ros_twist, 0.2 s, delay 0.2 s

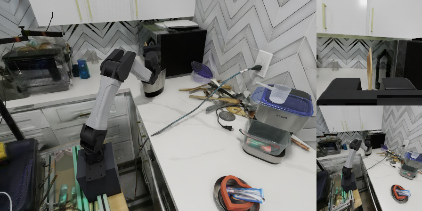R 369 492 205, 4 97 23, 100 -6 5, 6. Camera 113 -496 563, 25 78 -57, 95 -32 -1

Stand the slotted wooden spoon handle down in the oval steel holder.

twist: {linear: {x: 0.002, y: -0.001, z: 0.000}, angular: {x: 0.00, y: 0.00, z: 0.00}}
gripper: {position: 0.000}
